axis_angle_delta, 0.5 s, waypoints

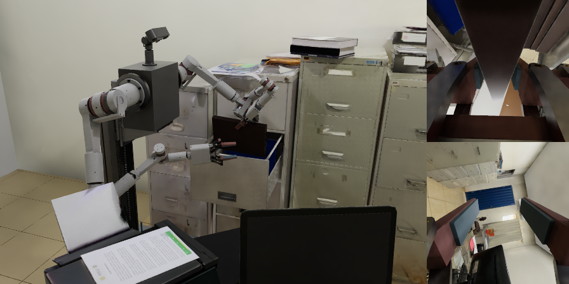R 440 -84 385, 91 41 10, -4 -15 99, 57. L 333 348 359, -63 27 -72, -4 -95 -32, 28. Camera 902 -1615 1007, -32 88 -34, 94 34 0

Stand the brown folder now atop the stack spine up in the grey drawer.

right position: -0.1 0.1 -0.3; rotation: -0.04 0.87 -0.50 0.6; gripper: 5.6
left position: 0.1 3.6 -11.8; rotation: -0.56 -0.47 0.68 3.5; gripper: 0.0
